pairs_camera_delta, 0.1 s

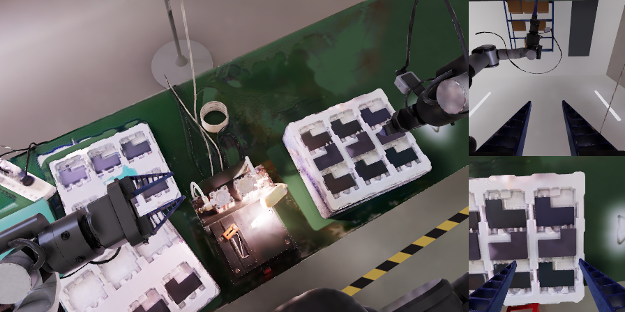R 434 -80 900, -10 11 99, 93 -35 13, 89. L -106 56 596, 88 -45 17, -48 -82 31, 47. Camera 997, 0 -35 -94

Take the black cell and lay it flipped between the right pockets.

R: position x=-18 y=-5 z=-33 rotation rx=+0.0 ry=+0.1 rz=-0.5 grip=-1 | L: position x=+0 y=+0 z=+0 grip=-1
